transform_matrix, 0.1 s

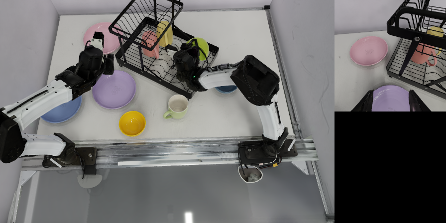R 433 -122 175, 95 -30 -9, -14 -15 -98, 5. L 346 233 217, 85 -13 -52, -16 -99 -1, 50. Camera -240 3 1009, 40 0 -92, -4 -100 -2
right matrix: -0.285 -0.144 0.948 0.433 -0.941 -0.146 -0.305 -0.122 0.182 -0.979 -0.094 0.175; gripper: 0.005
left matrix: 0.509 -0.155 0.847 0.346 -0.087 -0.988 -0.129 0.233 0.856 -0.008 -0.516 0.217; gripper: 0.050

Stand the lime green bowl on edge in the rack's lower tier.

right matrix: -0.307 -0.108 0.946 0.433 -0.940 -0.118 -0.319 -0.122 0.146 -0.987 -0.065 0.181; gripper: 0.000
left matrix: 0.508 -0.157 0.847 0.346 -0.089 -0.987 -0.130 0.233 0.857 -0.009 -0.515 0.219
